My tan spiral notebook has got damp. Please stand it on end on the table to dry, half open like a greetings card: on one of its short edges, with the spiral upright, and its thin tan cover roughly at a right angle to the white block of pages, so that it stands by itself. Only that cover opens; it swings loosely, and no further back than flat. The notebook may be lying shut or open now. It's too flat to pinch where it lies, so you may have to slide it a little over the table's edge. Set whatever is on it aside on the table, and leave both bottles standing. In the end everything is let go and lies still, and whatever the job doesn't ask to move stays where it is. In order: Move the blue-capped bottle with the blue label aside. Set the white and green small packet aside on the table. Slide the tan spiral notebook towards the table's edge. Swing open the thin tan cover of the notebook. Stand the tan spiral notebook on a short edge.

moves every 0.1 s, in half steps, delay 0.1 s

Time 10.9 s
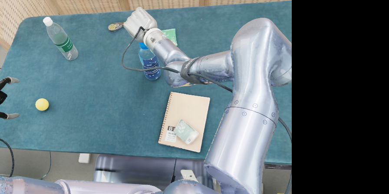C562 R473657382486598514431480570062e537585305 L369658336552577537511451586096e334591265

R523494466
R521500464498502498509
R526506446498500498509
R531510433496502498506
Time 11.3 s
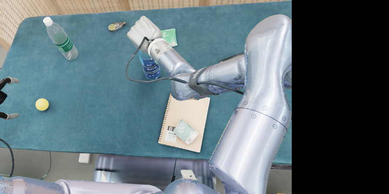C562 R477657372488598513431482570068e542581302 L369658336552577537511451586096e334591265

R533514439498502496509
R531522441496502496509
R531528439496502496506
R529532443498502498509
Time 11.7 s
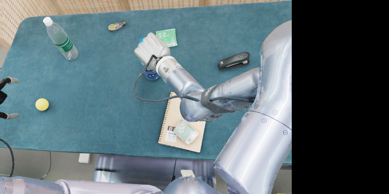C562 R483661359491599510431486571075e547582298 L369658336552577537511451586096e334591265

R528538446498500498509
R528542446496500496506
R515522469
R513526469498502500509
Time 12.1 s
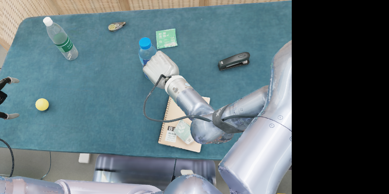C562 R488668348493599508431490571080e551587295 L369658336552577537511451586096e334591265

R519536460500500498509
R526552446496500496506
R516528471
R514530471498502500506
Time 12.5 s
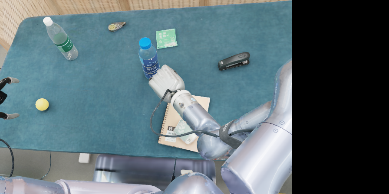C562 R492676340495600506430492571085e554594293 L369658336552577537511451586096e334591265

R519538464498502498506
R526554450494502497505
R514530473
R514532473
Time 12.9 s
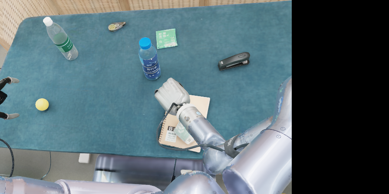C562 R495683333497600503431495572088e556600289 L369658336552577537511451586096e334591265

R519540464500500498500
R522550454
R512530471
R510524477498500500500
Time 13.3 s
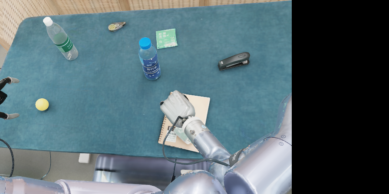C562 R499691326498600503431497572088e558607286 L369658336552577537511451586096e334591265

R510524479
R512524479498500498500
R509518483
R507514487
